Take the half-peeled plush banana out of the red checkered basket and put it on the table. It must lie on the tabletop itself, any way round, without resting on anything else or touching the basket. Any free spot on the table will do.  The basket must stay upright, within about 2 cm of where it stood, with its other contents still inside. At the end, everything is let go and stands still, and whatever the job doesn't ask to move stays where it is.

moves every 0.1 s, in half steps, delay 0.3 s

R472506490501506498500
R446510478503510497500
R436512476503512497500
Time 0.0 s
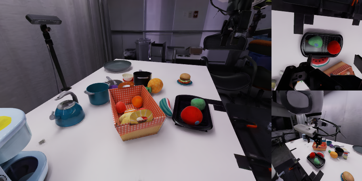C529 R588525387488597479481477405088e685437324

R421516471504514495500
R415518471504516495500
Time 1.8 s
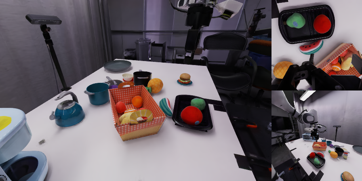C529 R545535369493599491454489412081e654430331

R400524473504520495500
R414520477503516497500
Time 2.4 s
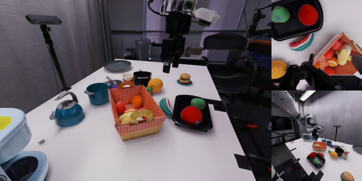C529 R529540362496600493444492417082e639431334

R414530481506514496500
R411532482507516494500
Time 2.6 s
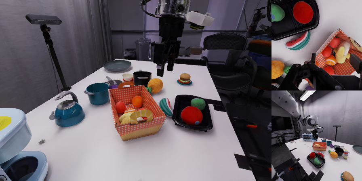C529 R524542360497600495441494420075e634433334

R411534482509518495500
R416536482506514496500
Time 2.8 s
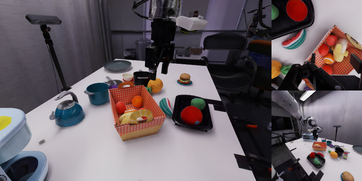C529 R518544358498600496438495421076e628434335

R426534485505510498500
R437530489503506497500
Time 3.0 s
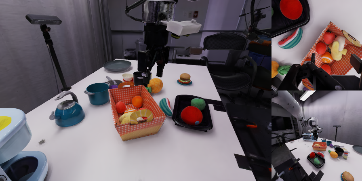C529 R513546356498600497435497424076e623436335

R446522493504506500500
R458512497
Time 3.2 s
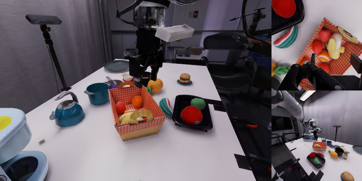C529 R508549354499600498433498426076e618438336

R466510498
R470508498
